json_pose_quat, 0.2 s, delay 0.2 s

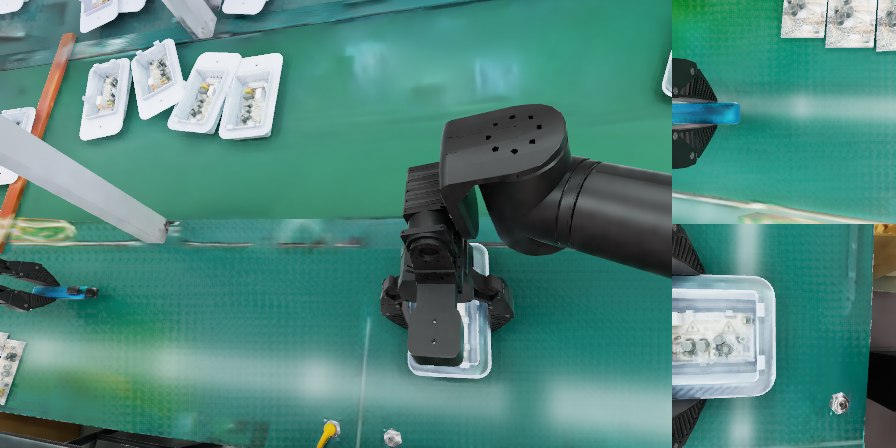R 276 -117 10, -24 -1 -97, -4 100 0, 101. L 288 561 48, 0 -18 -98, 100 3 0, 20. Camera 156 -204 712, 33 33 -88, 11 -94 -32
{"right": {"position": [0.276, -0.117, 0.010], "rotation": [0.122, 0.019, -0.992, 0.001], "gripper": 0.101}, "left": {"position": [0.288, 0.561, 0.048], "rotation": [0.064, 0.692, 0.716, -0.064], "gripper": 0.020}}

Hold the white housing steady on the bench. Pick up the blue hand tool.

{"right": {"position": [0.276, -0.117, 0.012], "rotation": [0.121, 0.018, -0.992, 0.000], "gripper": 0.060}, "left": {"position": [0.289, 0.559, 0.057], "rotation": [0.064, 0.692, 0.716, -0.063], "gripper": 0.000}}
